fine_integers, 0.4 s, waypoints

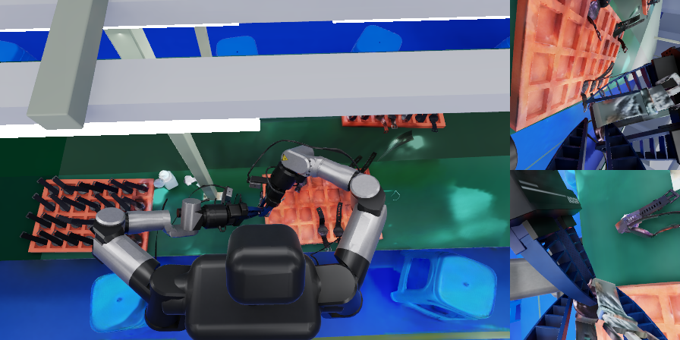R 286 -38 188, -46 45 -76, 83 -10 -55, 44. L 278 -24 188, 16 -87 -46, 32 -40 86, 18. Camera 28 -13 1344, 35 0 -94, -2 -100 -1
28581,-3782,18751,-19236,-15079,1136,4356,27781,-2399,18806,20029,4291,-428,1754

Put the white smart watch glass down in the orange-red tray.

28616,-3806,18676,-19270,-15081,1171,0,27762,-2370,18999,20026,4291,-426,3260
